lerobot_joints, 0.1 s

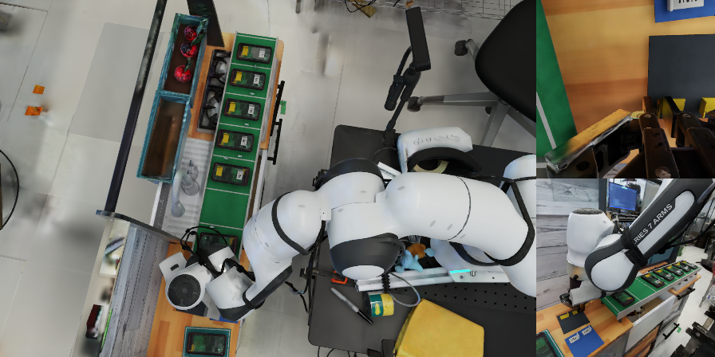R joints 5 73 16 -76 -41 151 47, 680 242 18, 15 0 -99, 4 100 0, 15. Camera 455 201 1291, 5 -24 -97, -98 -19 0
{"j1.pos": 5.4, "j2.pos": 72.8, "j3.pos": 16.4, "j4.pos": -75.5, "j5.pos": -40.7, "j6.pos": 151.4, "j7.pos": 47.1, "grip.pos": 17}

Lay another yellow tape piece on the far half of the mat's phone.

{"j1.pos": 6.4, "j2.pos": 72.5, "j3.pos": 15.3, "j4.pos": -75.7, "j5.pos": -41.3, "j6.pos": 152.3, "j7.pos": 49.4, "grip.pos": 8}
